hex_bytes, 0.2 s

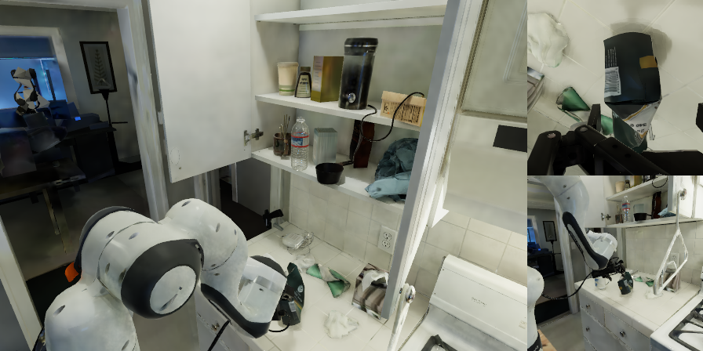R 48 771 765, 42 80 43, -90 33 27, 88. Camera 895, 0 39 92, 100 0 0

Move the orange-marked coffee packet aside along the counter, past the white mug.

8047FD804800800800009
